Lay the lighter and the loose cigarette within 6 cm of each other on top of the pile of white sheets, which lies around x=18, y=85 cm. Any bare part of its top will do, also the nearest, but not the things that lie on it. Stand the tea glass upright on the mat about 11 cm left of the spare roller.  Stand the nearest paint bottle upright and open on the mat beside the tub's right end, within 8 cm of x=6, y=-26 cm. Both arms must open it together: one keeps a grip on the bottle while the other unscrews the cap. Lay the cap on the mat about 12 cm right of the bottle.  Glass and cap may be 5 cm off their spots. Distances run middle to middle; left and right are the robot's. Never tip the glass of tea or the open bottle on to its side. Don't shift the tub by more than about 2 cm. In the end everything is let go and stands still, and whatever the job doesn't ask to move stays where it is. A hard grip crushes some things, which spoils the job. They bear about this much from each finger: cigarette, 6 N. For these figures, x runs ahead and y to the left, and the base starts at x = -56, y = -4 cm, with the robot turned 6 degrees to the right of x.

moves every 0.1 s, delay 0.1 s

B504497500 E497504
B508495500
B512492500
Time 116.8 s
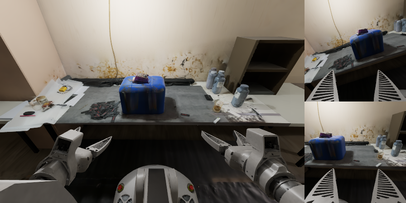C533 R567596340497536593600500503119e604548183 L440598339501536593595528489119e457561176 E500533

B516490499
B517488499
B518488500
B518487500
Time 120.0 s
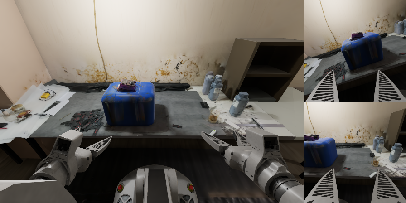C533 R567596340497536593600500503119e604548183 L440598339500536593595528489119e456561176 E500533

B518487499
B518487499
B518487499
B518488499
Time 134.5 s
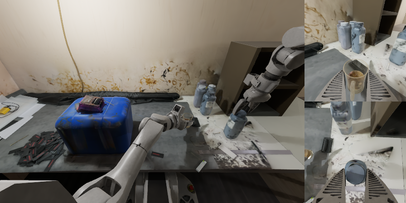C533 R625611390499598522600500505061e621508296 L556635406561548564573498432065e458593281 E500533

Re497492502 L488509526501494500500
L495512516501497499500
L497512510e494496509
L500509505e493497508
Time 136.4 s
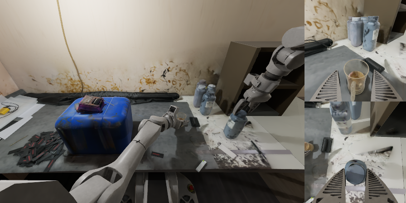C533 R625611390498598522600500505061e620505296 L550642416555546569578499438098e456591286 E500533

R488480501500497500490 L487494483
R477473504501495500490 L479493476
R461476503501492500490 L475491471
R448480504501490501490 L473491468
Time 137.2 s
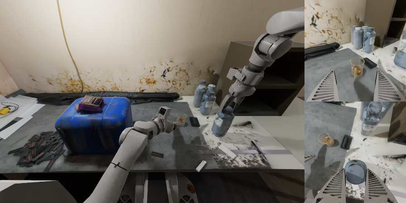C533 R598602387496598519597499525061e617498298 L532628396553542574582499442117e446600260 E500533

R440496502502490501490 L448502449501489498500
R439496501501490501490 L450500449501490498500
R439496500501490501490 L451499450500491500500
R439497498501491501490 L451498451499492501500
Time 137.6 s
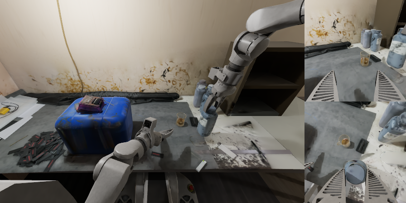C533 R572601386492598519592500540061e611494303 L509626375541538583590497456118e439599229 E500533

R439498497501491501490 L456497457499493501500
R439498497501491501490e480502518 L462498461499494501500
R439498496501492501490e479504518 L470499468498496501500
R441501492499494500490 L476499474498497501500
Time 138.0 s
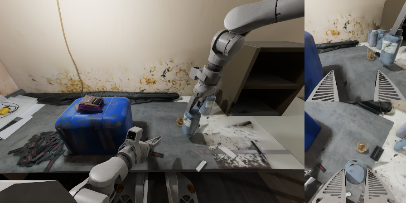C533 R549601384489598519587500550061e603493309 L493623361534539586593498464118e435592210 E500533

R441500492500494500490 L485500482498498501500
R439497495501494501490 L491501488
R440498494501495501490e472504517 L494502494
R439498493501496501490e470507517 L497503496
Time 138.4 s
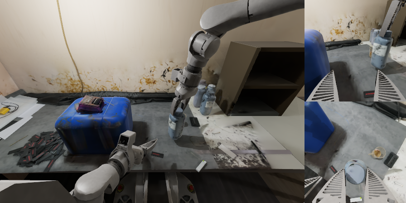C533 R526601380489598518582499557061e592492315 L489623356532541586594498466118e434588204 E500533

R441501492 L498502498
R442502491500498501490 L498501499
R448505493501497501490
R454508494
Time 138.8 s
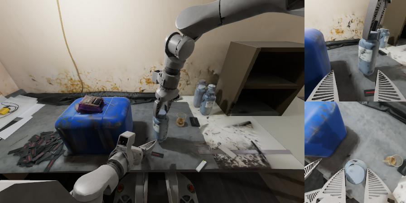C533 R508602376488598517581500559061e582494320 L489623356532541586594498466118e433588203 E500533

R466512496e481517510
R475515498e487520509
R487515498
R491509500
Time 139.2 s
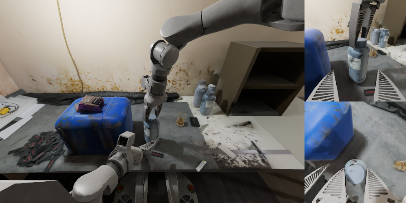C533 R497609373488598517580500560061e574499323 L488623356532541586594498466118e433588203 E500533

R494502503
R496499503
R496497504
R496497504
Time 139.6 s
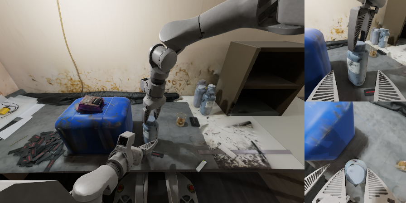C533 R496610373488598517580500560061e574500324 L488623356532541586594498466118e433588203 E500533

R496497504
R496497504
R497497502
R497498501
R498499501
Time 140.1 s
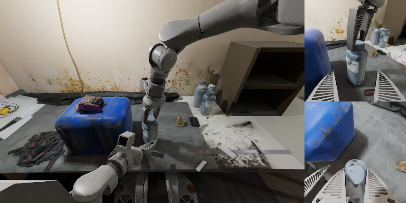C533 R495610374487598517580500560061e574500324 L488623356532541586594498466118e433588203 E500533

hold
hold
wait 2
L502502504
L504504508
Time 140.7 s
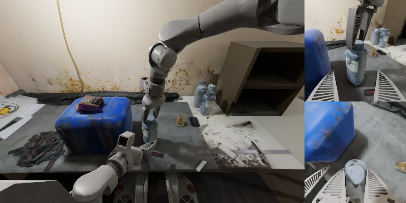C533 R495609374487598518580500560061e574500324 L488623356532541586594498466118e434589205 E500533

L508509519
L511514528501501500500
L511514534
L512511535
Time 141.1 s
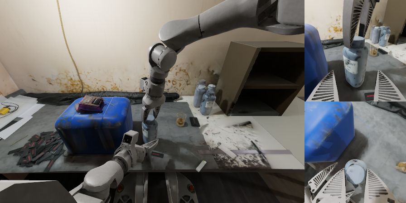C533 R495609374487598518580500560061e574500324 L492630364533542585594499465118e435593212 E500533

L512506530
L509504526
L505502518
L503500513
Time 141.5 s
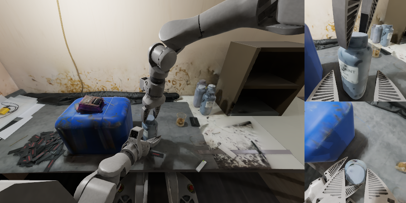C533 R495609374487598518580500560061e574500324 L496633373533541585593498465118e437597221 E500533

L502498507501500500460
L502496504501500500460
L502497503500500500472
L501497502500500500485
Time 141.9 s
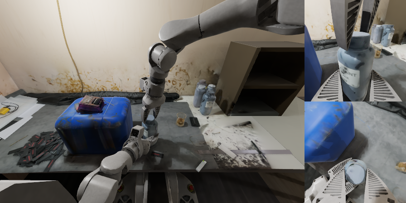C533 R495609375487598518580500560061e574500324 L496634375533541585594499465088e438598223 E500533

L501497502501500500485
L501497502501500500485
L501497502
L501498501
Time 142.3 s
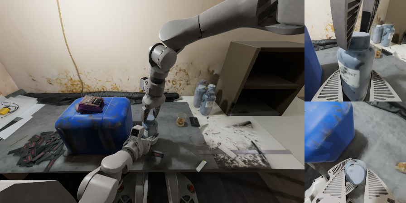C533 R495609375487598518580500560061e574500324 L496634375533541585594499465088e438598223 E500533

L501498501
L501498501
L501498501
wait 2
R500500499499497500490
R500500499499495500490
R500501499500492500490
R500502498500489500490
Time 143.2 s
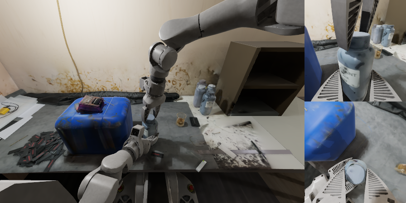C533 R495609375486598517576499565061e573501324 L496633375532541585594499465088e438598223 E500533

R500502498499487500490
R500502498499486500490
R500502497499486500490
R500502497499486500490
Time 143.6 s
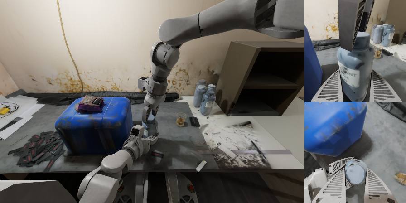C533 R495609374484598514563499578061e573502324 L496633375532541585594499465088e438598223 E500533

R500502497499487500490
R500502497499487500490
R500502498499487500490
R500502498499487500490
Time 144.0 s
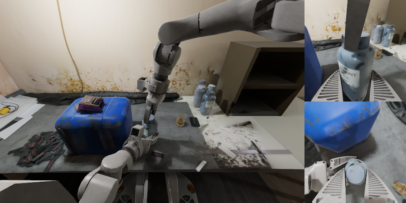C533 R495609374481598510546499589061e573504325 L496633375532541585594499465088e438598223 E500533

R500502498499486501490
R499502498500485501490
R499502498500483501490
R499501498500482500490
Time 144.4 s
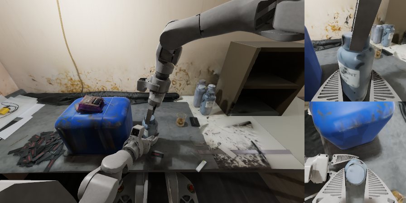C533 R495609373479598505523500597061e574503324 L496633375533541585594499465088e438598223 E500533

R499501498500480500490
R499501498500478500490
R498501498499476500490
R498500498499476500490
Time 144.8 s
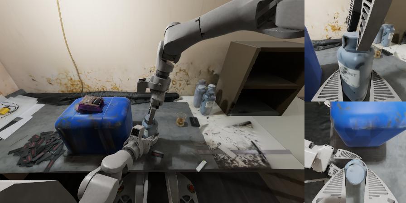C533 R495609373479598500497500600061e574502324 L496633375533541585594499465088e438598223 E500533

R498501498500476501490e500509502
R499501499500477501490e501512503
R499502498499480501490
R499502498499483501490
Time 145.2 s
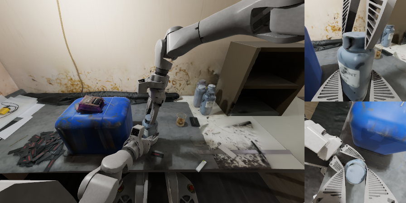C533 R495609373480598493464500593061e573504325 L496633375533541585594499465088e438598223 E500533

R498503498500486501490
R498503498500489500490
R499503498499493500490
R499503498499495500490
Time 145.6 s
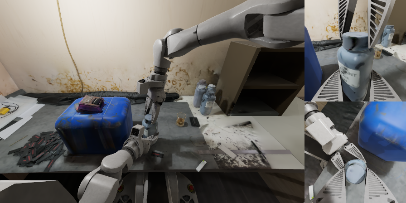C533 R495609372482598489447500585061e572507325 L496633375533541585594499465088e438598223 E500533

R499497498
R499491499e499488498
R500482499e499483497
R499474499
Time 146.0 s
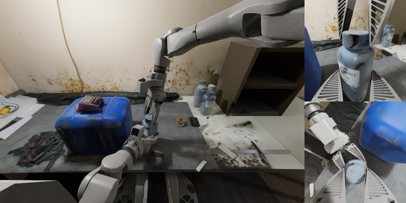C533 R496605372483598488445501584061e571505325 L496633375533541585594499465088e438598223 E500533

R499480499
R499487500
R499494500
R499497500
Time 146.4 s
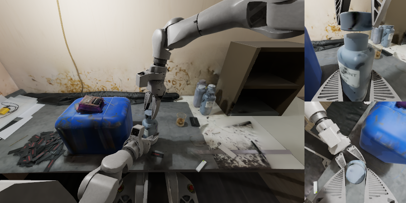C533 R495600372483598488445501584061e571501324 L496633375533541585594499465088e438598223 E500533

hold
hold
hold
hold
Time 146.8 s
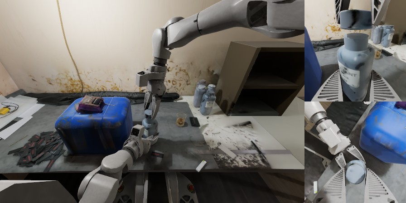C533 R495599372482598488445501584061e571501324 L496633375533541585594499465088e438598223 E500533

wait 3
R506500501 L500502500
R511499501 L500503500
R526500503 L500502500
R539502505500501499490 L499502500
R548511507 L499501500
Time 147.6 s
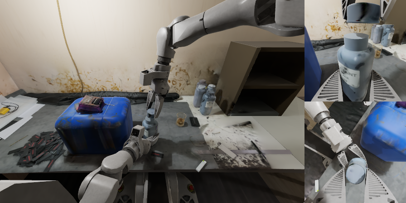C533 R501599372481597487445500584061e575501323 L496634375533541585593499464088e438598223 E500533

R551520507500502499490
R543536506 L499500501500499500533
R534548504 L499500501500499500533
R524559500 L499501500500500500524
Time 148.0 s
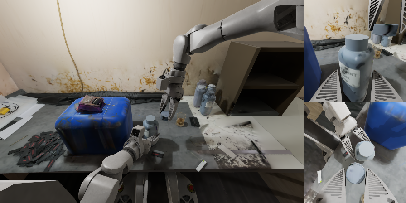C533 R518608375482598488447500585061e585504322 L496634375533541585594499465105e438598223 E500533

R518563499
R515563498500501500490 L497499493
R513562498 L495496487
R510555497 L491491474
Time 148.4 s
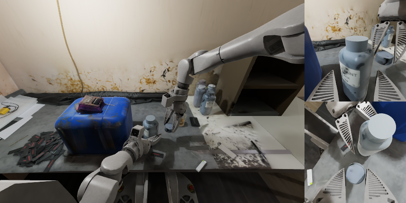C533 R524634376481598489448499585061e587517323 L496632374533540586594499465118e437596220 E500533

R508549497 L487487464
R505539497 L487490463
R504533497 L489493467
R504523498 L493496476
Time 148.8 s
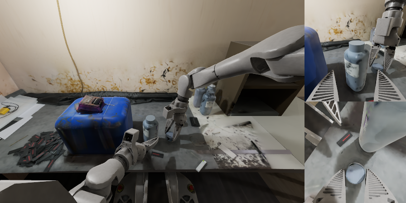C533 R525647376481597489448499586061e586526323 L491626363533540586594499465118e435592210 E500533

R504516498e499515499 L496498484
R504510499e500510499 L498500493
R504506499 L500501497
R504503500
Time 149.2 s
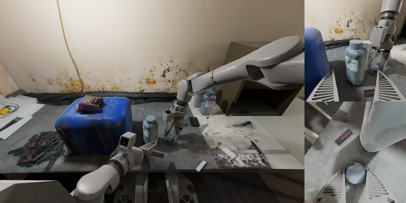C533 R525652376481597489448500585061e585530323 L489625357533540585594499465118e433589205 E500533

R504503499
R504503499
R504503500
R503502500
R502502499
R502501500
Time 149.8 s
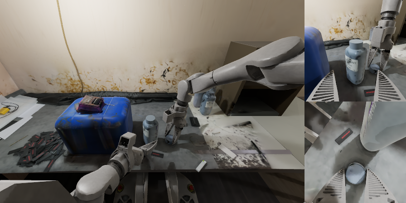C533 R526652376481598489448500585061e585531323 L489625357533541585594499465118e433589205 E500533

hold
hold
hold
R500500500500500500523 L503501495499502501500
R500500500500500500523 L507503490498504502500
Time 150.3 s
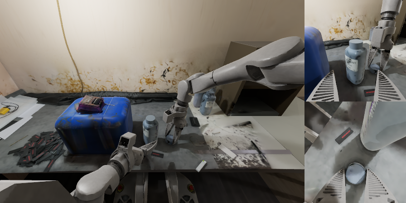C533 R526652376481598489448500585064e585530323 L490625357533540585593499464118e432589205 E500533

R500495500500500500516 L517509479496510505500
R501489500 L526513470495515507500
R509477503500501499500 L535516469494523509500
R517469505500502499500 L541517471494528511500
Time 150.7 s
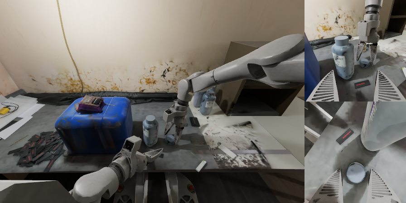C533 R528649375482598488447501585083e587528322 L502629346548549573583502444118e423588212 E500533

R532472510501505498500 L540512483497530513500
R546479512501507497500 L538510493499531513500
R555490514500508496500 L532508504501530513500
R559498516501509496500e520507490 L529506511502529512500
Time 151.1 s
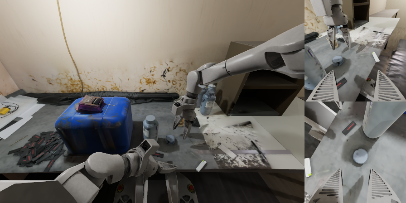C533 R542641379485598490453502588083e593522320 L519634338565559548554508416118e412590234 E500533

R561502516501509496500e519510489 L527503515502527511500
R561505512501509496500 L525501517503526511500
R561503513502509496460 L524499517502525511481
R561502512502509495460 L524496518502524511481e520474583
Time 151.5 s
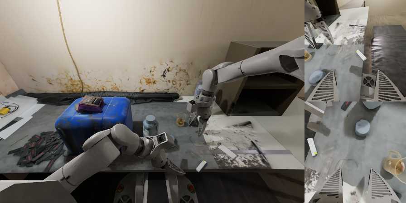C533 R570642385492599494466503594063e601525316 L534639336569571515508512401108e411583274 E500533

R561500511502509495468 L526493519503525512492e530465583
R559499509503509495493 L530492517503526513500
R552498508503508495500 L530489519504527514500
R545496508503507495500 L532488516504527515500
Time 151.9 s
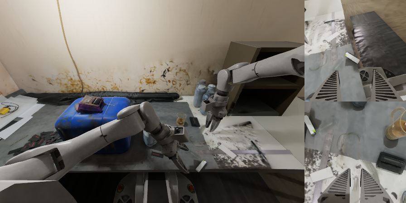C533 R593643389499600497478502597031e605526313 L545641337554583490468509406098e426569304 E500533

R536495508503506496500 L531487514505526515500e568434558
R530496506502505497500 L530487511506524514500e571432543
R520496505501503498500 L524485514507519512500
R512498502501502499500 L522487510506516510500
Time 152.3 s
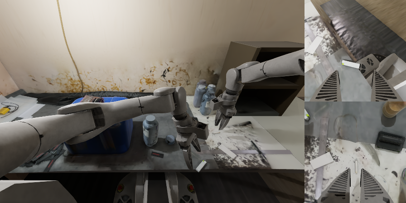C533 R605641391503600500484500599031e607526312 L554640338533592479440503420098e448550321 E500533

R505500500 L517491505504513507500e547457506
L513491506504509505500
R500499502 L510493507504506503500
R499499502 L507496502502504502500
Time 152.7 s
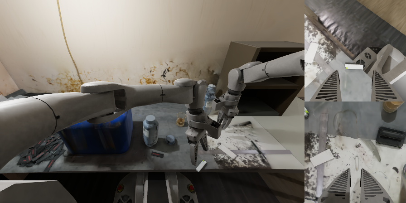C533 R607641391504600500485500599031e607527311 L560638339519596480427500431098e466535324 E500533

R499499501 L503497501e512485499
L502498502e507488500
L502496506
L502497503
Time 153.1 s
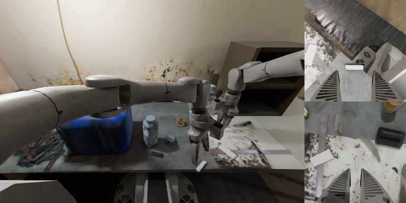C533 R607641391504600501485500599031e607526311 L560638339517596479426499432098e469532323 E500533

L502498502
L501499502
hold
hold
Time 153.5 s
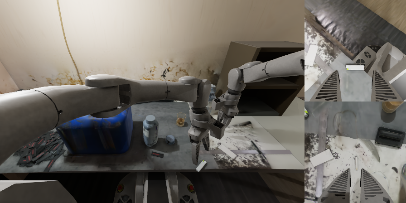C533 R607641391504600501485500599031e607526311 L561637339518596480426499433098e469531323 E500533

hold
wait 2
R500503501 L500504499
R500506501 L501507499
R498513501500498500500 L502516498e510497497
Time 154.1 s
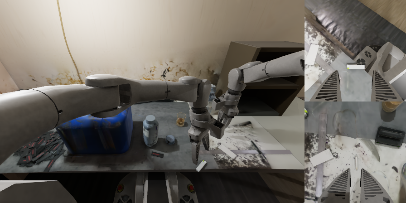C533 R608642392504600501486500599031e607527312 L561638340518596480426500432098e470531323 E500533

R496519502 L503523496e514499496
R496522501 L505521499
R496523501499498501500 L506522496
R495520500 L504521493
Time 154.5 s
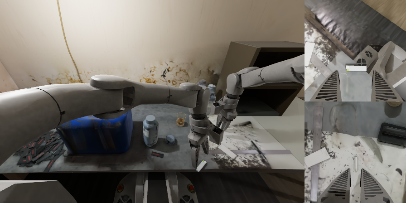C533 R608649393505600501484500599031e604533313 L562647339518596480427500432098e474532322 E500533

R495517498 L503518494e513503494
R494511499 L503512496e512498495
R494507501 L503504500
R494504501 L502501500
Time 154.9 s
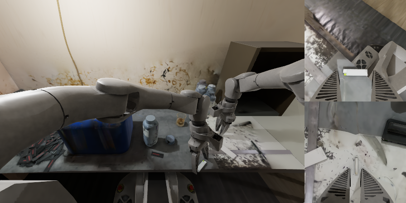C533 R609654392505600500483501599031e602538313 L563653338518596480427499432098e477533320 E500533

R494502501
R494500501 L501500498
R494500501 L501500498
R494500501
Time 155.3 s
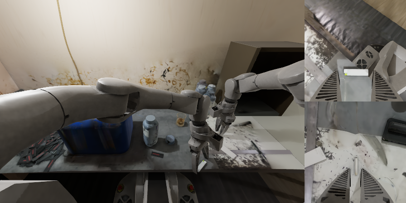C533 R609654392505600500483501598031e601539313 L563653338518596480426500432098e477533320 E500533

R494500501
R496500500
R498500500
hold
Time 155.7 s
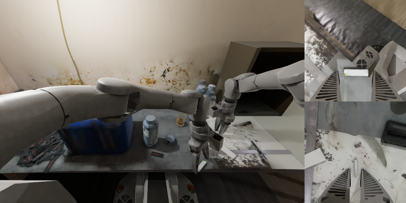C533 R608654392504600500483500598031e601539313 L563653338518596480426500432098e477533320 E500533

hold
hold
hold
R500500500500500500477 L500500500500501501466
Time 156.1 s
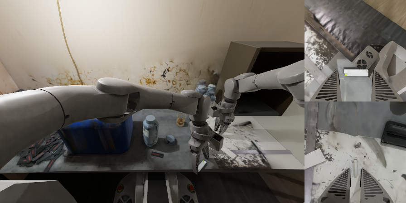C533 R607654392504600500483500598031e601539313 L563653338518596480426500432098e477533320 E500533

R500500500500500500477 L500500500500501501466
R500500500500500500492 L499500500500500500484
L499501500
L499501502
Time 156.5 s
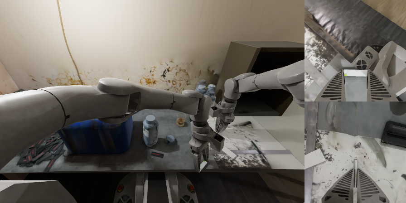C533 R607654392504600500483500598006e601539313 L563653337517596480425499433068e478533320 E500533

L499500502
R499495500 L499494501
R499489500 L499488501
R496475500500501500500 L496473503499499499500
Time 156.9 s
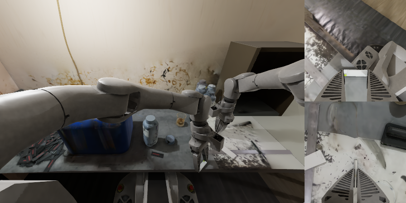C533 R605653393503600500482500598007e603536313 L563651337517596480426499433068e476531321 E500533

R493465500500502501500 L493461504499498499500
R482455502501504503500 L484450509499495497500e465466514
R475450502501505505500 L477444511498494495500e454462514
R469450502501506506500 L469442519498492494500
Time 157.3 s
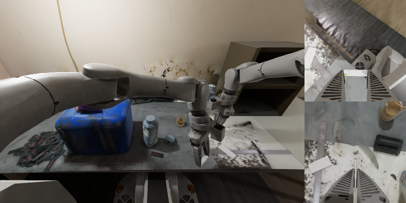C533 R597637392498600500486500599007e606525312 L558633337523595477429500430068e464522325 E500533

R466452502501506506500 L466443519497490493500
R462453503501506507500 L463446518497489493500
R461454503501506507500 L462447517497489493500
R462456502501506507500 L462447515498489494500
